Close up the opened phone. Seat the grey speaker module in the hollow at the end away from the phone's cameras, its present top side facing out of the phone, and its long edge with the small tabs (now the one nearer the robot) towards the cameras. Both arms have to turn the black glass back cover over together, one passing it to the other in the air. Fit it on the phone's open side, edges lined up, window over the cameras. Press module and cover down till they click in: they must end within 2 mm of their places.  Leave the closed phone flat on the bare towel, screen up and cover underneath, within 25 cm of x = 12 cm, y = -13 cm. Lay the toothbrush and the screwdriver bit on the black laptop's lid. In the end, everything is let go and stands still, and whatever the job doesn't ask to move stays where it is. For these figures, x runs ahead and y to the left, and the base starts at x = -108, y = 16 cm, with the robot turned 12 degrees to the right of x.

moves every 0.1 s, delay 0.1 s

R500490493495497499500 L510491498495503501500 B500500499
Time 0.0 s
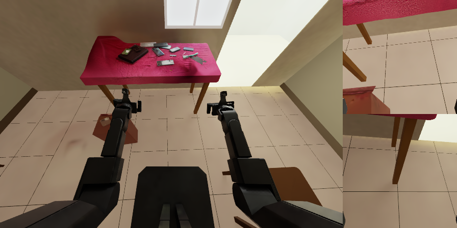C558 R573630351509552585599485499100e580607233 L438627352490549586599515503099e433607234

R499480485491493497500 L521482497491506502500
R503470483492490494500 L532472499492509503500
R504474480490489494500 L536471502491510504500
R501482478489489494500 L537476501490510505500
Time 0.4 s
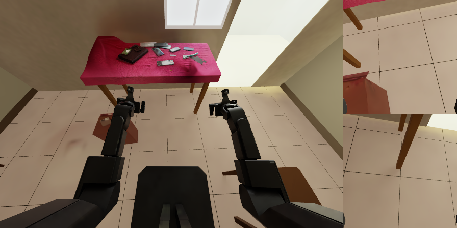C558 R573625344501567574597483514100e586605232 L448624349496566575598517490099e433607237

R499485477489488494500 L537480500489510504500
R498487477489488495500 L539484499488511503500
R501487477489489494500 L542484500488511502500
R500489477488489494500 L543485499489511502500
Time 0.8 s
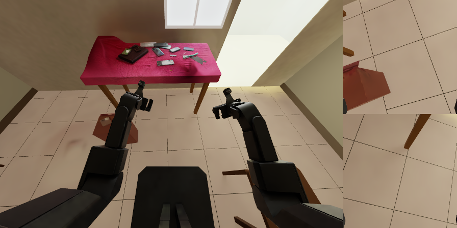C558 R573621334495580559593482533100e596601232 L460621346500581559594520472099e435605247

R499489478488488494500 L542487499488511502500
R500489480489488494500 L542490498487510503500
R501488482489489494500 L542491499487510503500
R500487483489489494500e534475513 L543496497485511503500
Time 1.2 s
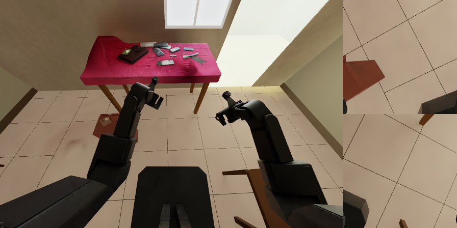C558 R574620323492592539585486551100e605595233 L476616344504591542588517455099e435598262

R500488483490488494500e539469515 L540498497485510503500
R505490480489487491500 L516502497485512516500e441407593
R500492481489489494500 L514504498485511515500e480419575
R501493489494491494500e535457521 L512503500492508510500
